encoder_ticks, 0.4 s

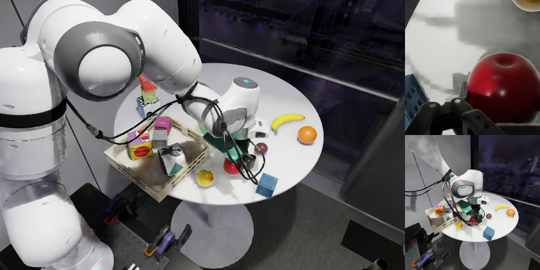R joints -16 18 -2 -129 0 147 -3, 512 -172 40, -2 -1 -100, 24 97 -2, 70. Camera -33 -419 773, 58 41 -70, 58 -81 0
1870,2249,2020,577,2044,3717,2016,70

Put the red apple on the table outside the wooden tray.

1861,2270,2025,592,2068,3732,1980,31
